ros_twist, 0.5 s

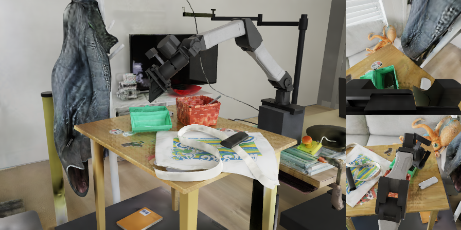R 596 -115 88, 61 -45 -65, -60 -80 -1, 55. Camera 1140 924 367, -50 -82 -28, -85 52 0

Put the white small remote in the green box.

twist: {linear: {x: -0.073, y: -0.041, z: -0.004}, angular: {x: 0.05, y: 0.08, z: -0.31}}
gripper: {position: 0.055}
